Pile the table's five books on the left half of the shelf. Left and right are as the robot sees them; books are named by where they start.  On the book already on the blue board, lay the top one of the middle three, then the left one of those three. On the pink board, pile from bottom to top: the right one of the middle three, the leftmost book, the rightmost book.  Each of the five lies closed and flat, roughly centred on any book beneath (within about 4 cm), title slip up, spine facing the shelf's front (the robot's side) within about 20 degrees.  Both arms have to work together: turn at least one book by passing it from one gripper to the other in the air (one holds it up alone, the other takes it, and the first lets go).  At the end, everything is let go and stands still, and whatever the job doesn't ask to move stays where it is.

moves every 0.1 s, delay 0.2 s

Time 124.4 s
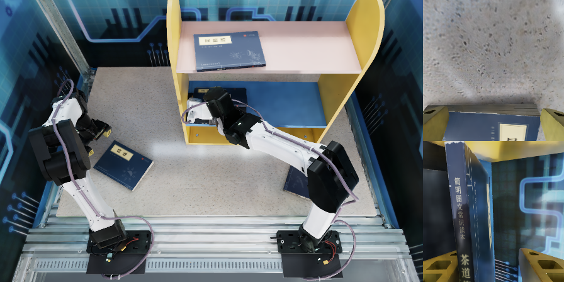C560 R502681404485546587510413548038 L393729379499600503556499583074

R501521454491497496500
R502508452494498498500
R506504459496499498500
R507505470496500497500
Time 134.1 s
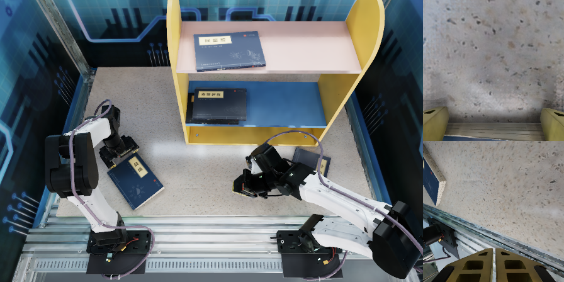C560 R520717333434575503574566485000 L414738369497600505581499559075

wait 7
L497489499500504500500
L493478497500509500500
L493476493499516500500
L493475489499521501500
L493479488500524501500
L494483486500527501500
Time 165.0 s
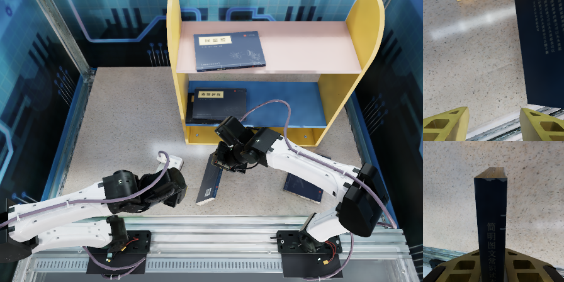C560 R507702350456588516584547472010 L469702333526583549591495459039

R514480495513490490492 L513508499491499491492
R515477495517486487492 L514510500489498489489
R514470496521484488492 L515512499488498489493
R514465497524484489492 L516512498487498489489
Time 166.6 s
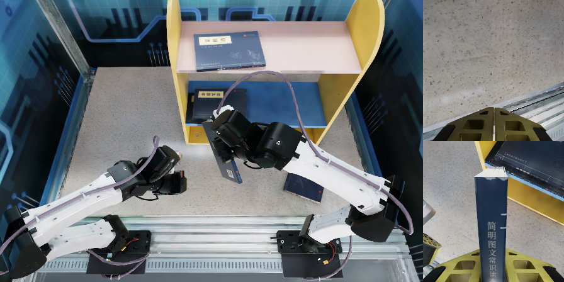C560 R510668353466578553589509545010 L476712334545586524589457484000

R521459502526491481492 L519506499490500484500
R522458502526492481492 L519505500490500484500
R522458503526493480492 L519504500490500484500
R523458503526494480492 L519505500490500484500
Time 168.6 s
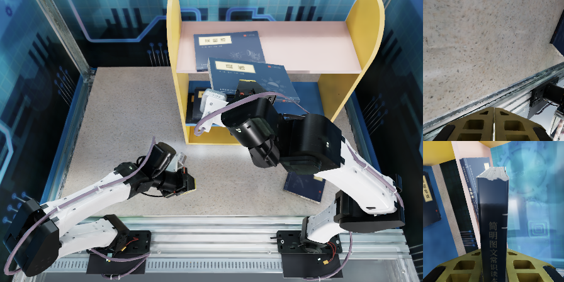C560 R517611355489526596521406528010 L485718333568573508574432500000

R496493540503505491492
R492496535501502496492
R485499534500500499492
R483503535499498501492
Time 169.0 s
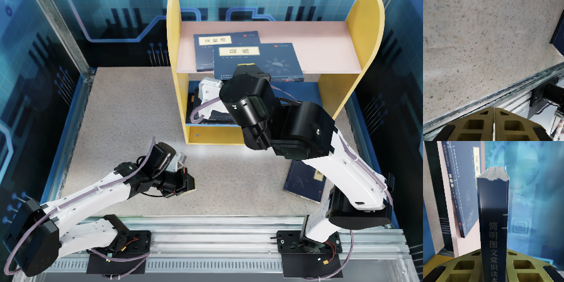C560 R518608365498523597506403523010 L485718333568573508574432500000

R486500532
R485503533500499503492
R483505533501499503492
R486502527502499504492
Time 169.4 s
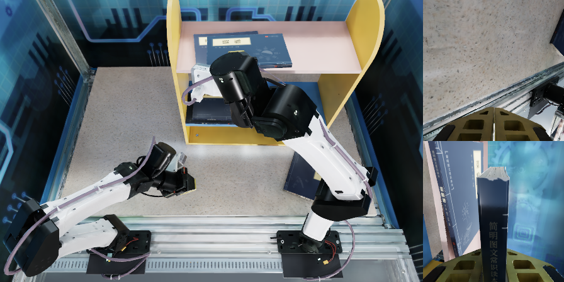C560 R514612376499527596503404527010 L485718333568573508574432500000

R485505528503499504492
R485506527504499504492
R487506525504500504492
R487508524503500503492
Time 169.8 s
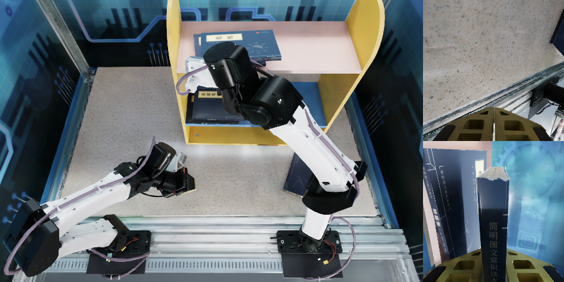C560 R510615385497528596503404529010 L485718333568573508574432500000

R487507521503500503492
R489507519503500503492
R490507517502501502492
R492506515
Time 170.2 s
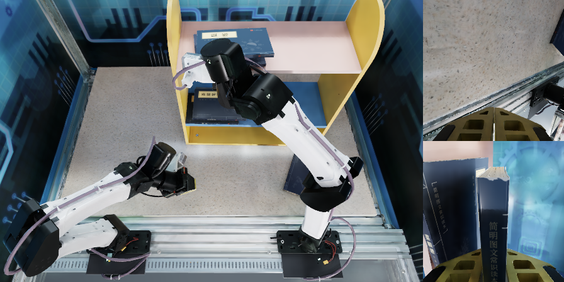C560 R507619391497528596504404528010 L485718333568573508574432500000

R494505513501501502492
R496502511501501503492
R497501510501501503492
R497500509501501504492
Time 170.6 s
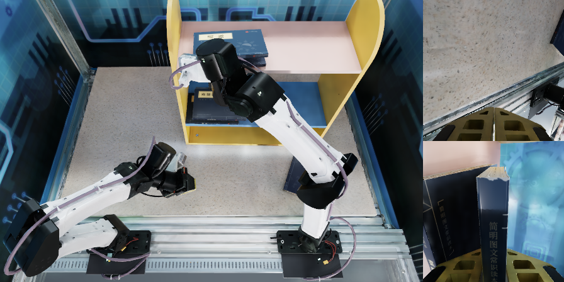C560 R505623395497530595503405530010 L485718333567573508574432500000

R498501508501501503492
R498501507501501503492
R498501506501501503492
R498501506501502502492
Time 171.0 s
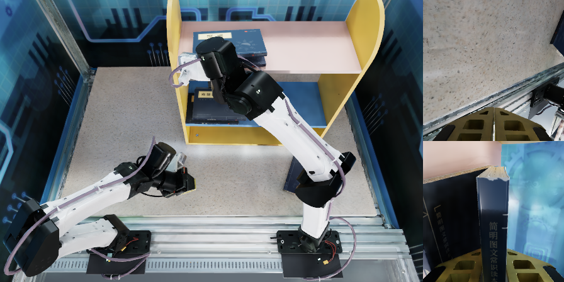C560 R505623396496530595503405530010 L485718333567573508574432500000

R498501505501502502492
R498501505501502502492
R499501504
R500500504
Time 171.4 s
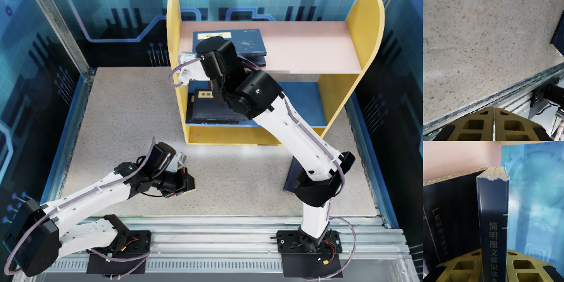C560 R505623396496530595504405530010 L485718333567573508574432500000

R500500503
R501500502
R502500501
R502499501
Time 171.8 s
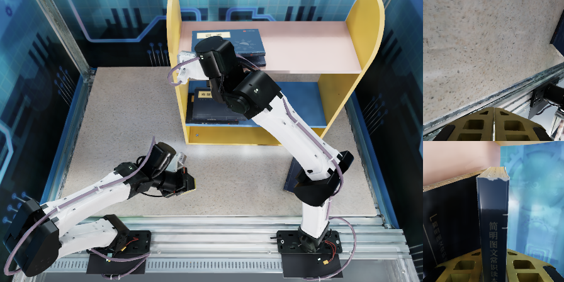C560 R504624397496530595505405530010 L485718333567573508574432500000

R502499501
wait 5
R501498501499495500517
R500497502498490500517
R498495501496485499526
R495492498495480499513
R493496494493477497507
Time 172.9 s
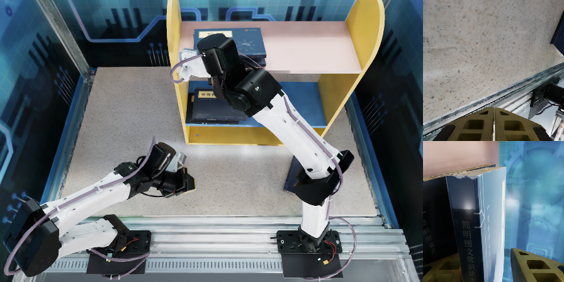C560 R505623399495530595506405530028 L485718333567574508574433500000

R491503493491476495500
R488510491489475493500
R486514490488474492500
R486516488490479493500
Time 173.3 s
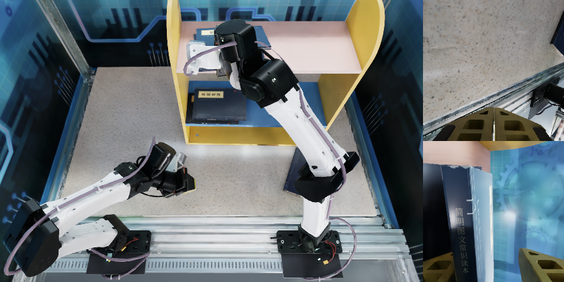C560 R507619401482532593504406533038 L485718333567574508574433500000

R488516486492484494500
R488519474490488493500
R490520464489490493500
R492519455488492494500
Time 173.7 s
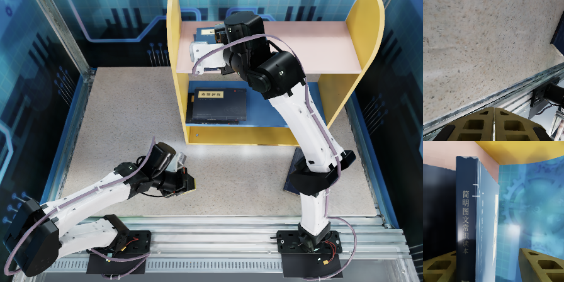C560 R506620402472538588497408538038 L485718333567574508574433500000

R492515449488492495500
R496510454490493497500
R501511462490495496500
R505512472491497496500
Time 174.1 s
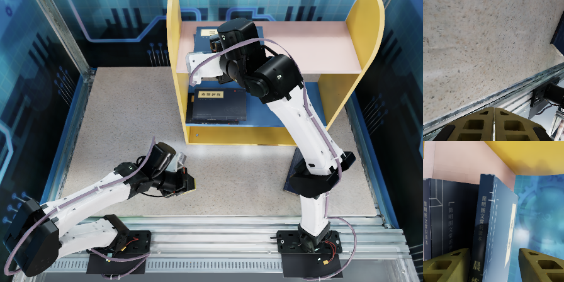C560 R503625395470545584492411545038 L485718333567574508574433500000

R506514475491497496500
R504517471491496496500
R504520466490496495500
R506521454490496495506
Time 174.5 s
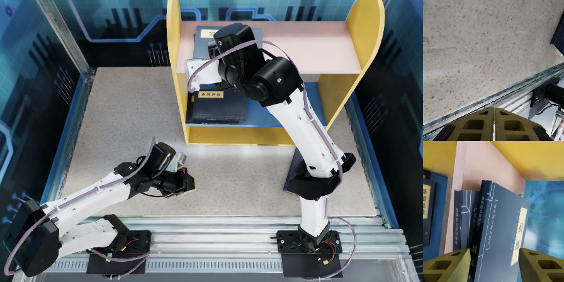C560 R503626392470548582492413548038 L485718333567574508574433500000

R508518447492497495506
R513511444494497496500
R524505447495500498500
R533510453494503497500
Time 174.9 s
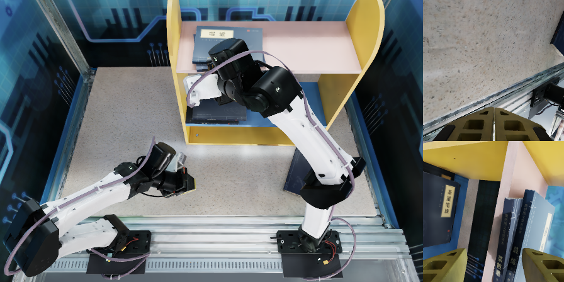C560 R502633383471556578487417554043 L485718333567574508574433500000

R531516462493504496500
R533525469491504494507
R535531475489505493507
R539535477487506491500
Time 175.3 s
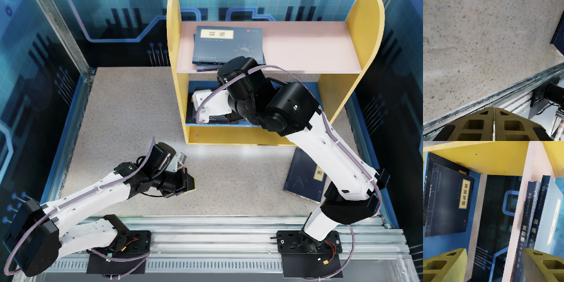C560 R509634372473557578489418557045 L485718333567574508574433500000

R543534478487506492500
R546535479487507491500
R549536479486507491500
R547535478486507492505
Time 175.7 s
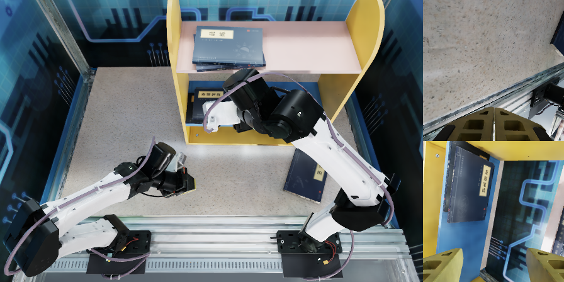C560 R517643369482565574489424564050 L485718333567574508574433500000

R546537477485507492505
R544538476485506492500
R543538475484505492500
R542539474483505493500
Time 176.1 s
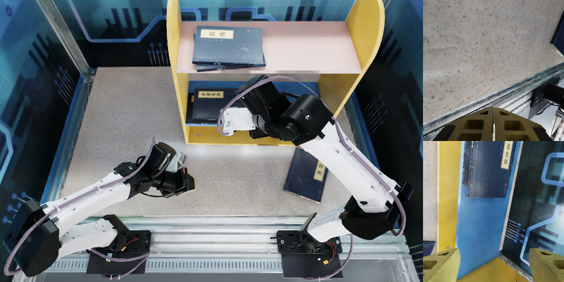C560 R530652368495572569492430571055 L485718333567574508574433500000

R542538473483505493500
R541539472483504494506
R540539471482504494506
R540538471482504495500
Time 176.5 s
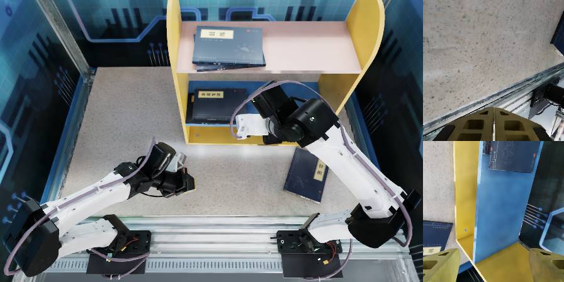C560 R542662367506578562496438578056 L485718333567574508574433500000

R538537471482503497500
R538538470482503498500
R536537470482502500500
R533536471483501502505
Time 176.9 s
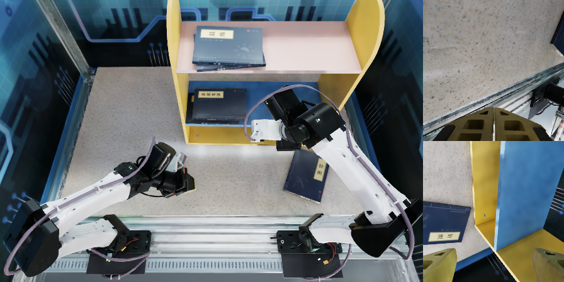C560 R555672365516584552504447585060 L485718333567574508574433500000

R530536473484501505505
R527535475485500507500
R524534477486500508500
R522533478486499509500
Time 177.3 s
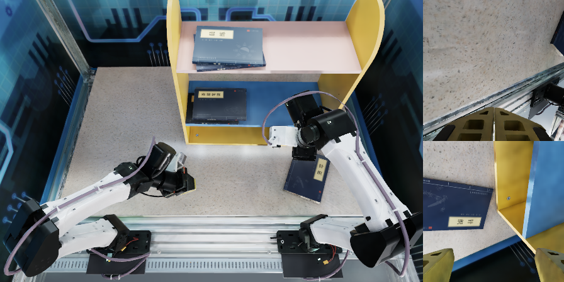C560 R570682361522590539515458589065 L485718333567574508574433500000

R520534479486499510500
R520534479487499510506
R518534480487499511506
R517534480487499511500
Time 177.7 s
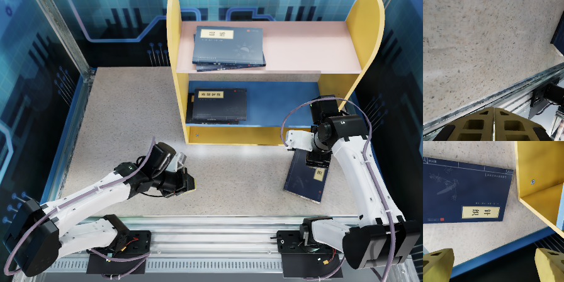C560 R583692359521594527527468591066 L485718333567574508574433500000

R516535481487499511500
R516537482486499512500
R515537482487499512500
R514537483487500513505
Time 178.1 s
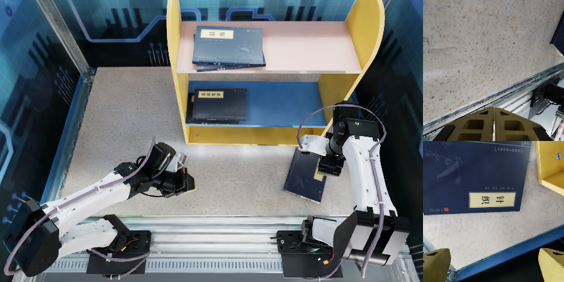C560 R595701356518597517537477590070 L485718333567574508574433500000

R513537483488500513505
R508534484489499513500
R501533486491498512500
R494531487493496511500
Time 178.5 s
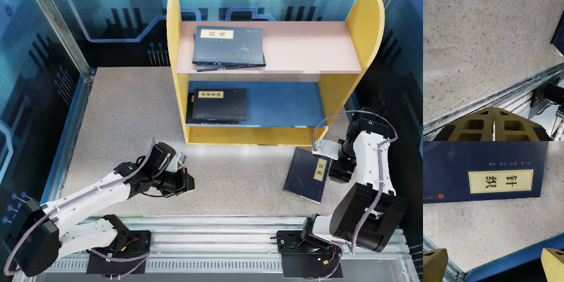C560 R607711353514599506547488588075 L485718333567574508574433500000

R490529488494496511500
R487522488495496510500
R484519489496496510500
R482517489497495510500
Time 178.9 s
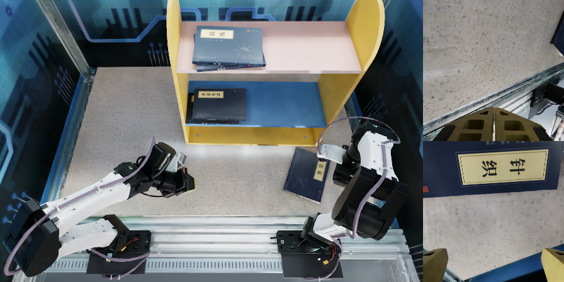C560 R612720352512599501549493587075 L485718333567574508574433500000

R481518488496495510500
R480518488495496510500
R480517488495496510500
R480516487495496510500
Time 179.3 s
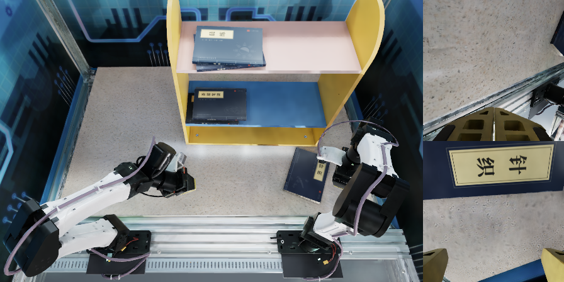C560 R612723353512599502549493587075 L485718333567574508574433500000

R479516487496496510500
R479513486496496510500
R479511486495496510500
R479508487495496510500
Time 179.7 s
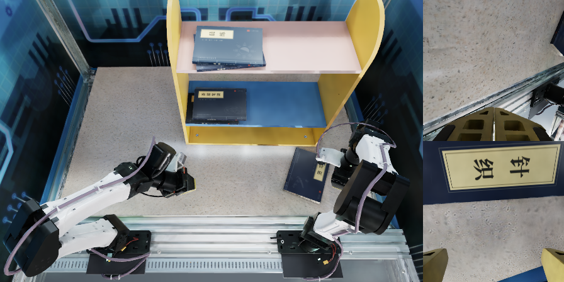C560 R613726353512599502549493587075 L485718333567574508574433500000

R479507486495496510500
R479507486495496510500
R479507486495496510500
R480505486495496509500
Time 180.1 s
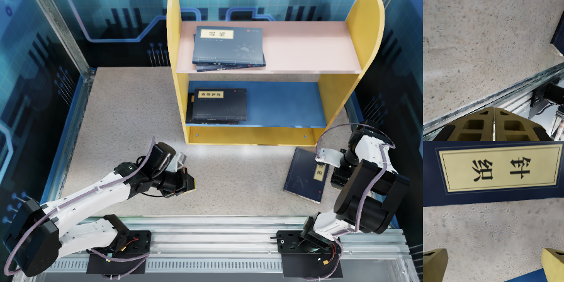C560 R613727353512599502549492587075 L485718333567574508574433500000

R484503487495497508500
R488501489495498506500
R492501491496499504500
R495500493497500502500
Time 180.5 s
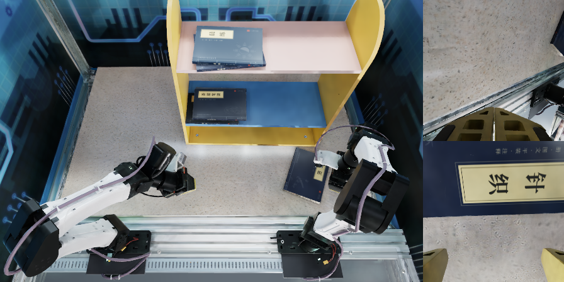C560 R609729352506600501547496588075 L485718333567574508574433500000

R498500496
R500500498
hold
hold
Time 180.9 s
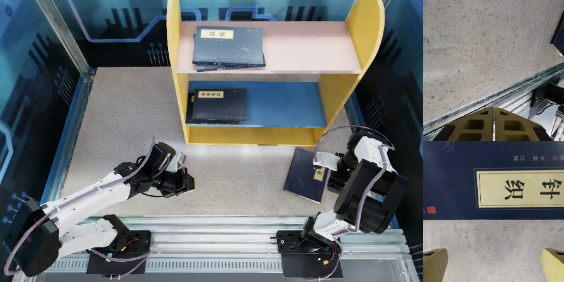C560 R607729350503600498546500589075 L485718333567574508574433500000

hold
R501508500
R501518500
R501524501
R504525507503500498500
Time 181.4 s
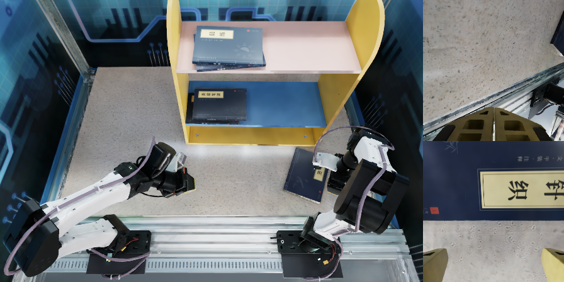C560 R607730348502600497546502589075 L485718333567574508574433500000

R507520513505500496500
R508517515506500496500
R509513515506501496500
R508510514506501496500
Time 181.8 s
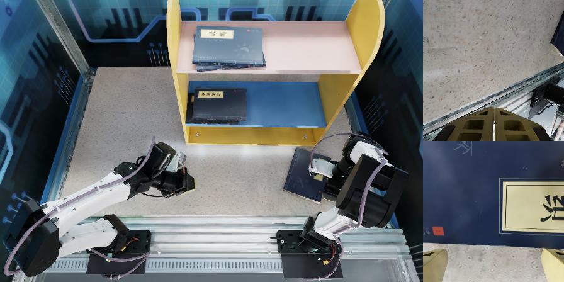C560 R605737346499600493546507589075 L485718333567574508574433500000

R507507514505500496500
R506505514505500496500
R503503515505500496500
R500501516505500496500
R492499524506494496500
R485499530505487497500
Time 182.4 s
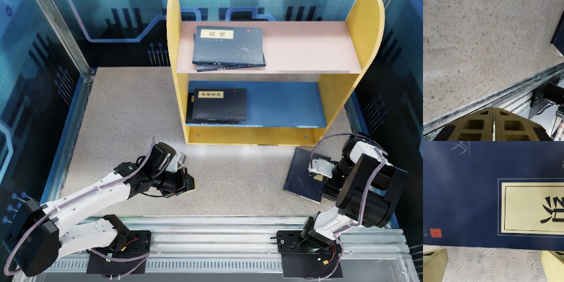C560 R605737346500600493546506589075 L485718333567574508574433500000

R480501532505483498500
R477502534505480498500
R474504533505479499500
R470505532505478500500
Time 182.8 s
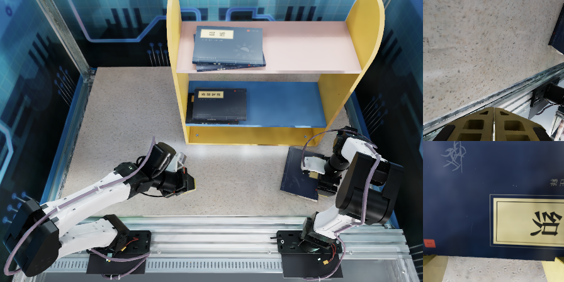C560 R599737351503600494535504594075 L485718333567574508574433500000

R468507529504477501500
R465503527504476502500
R462505523503476502500
R460507520502476503500
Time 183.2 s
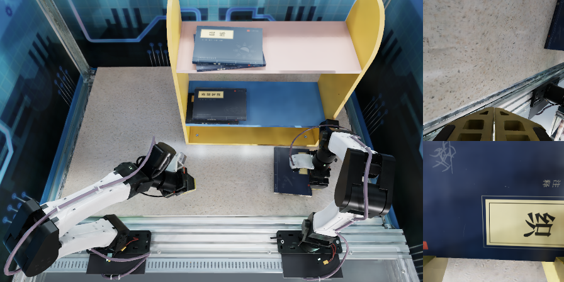C560 R591738358506600497514502599075 L485718333567574508574433500000

R455508512502483503500
R452506505501490504500
R460505501501496504500
R459503496500501504500
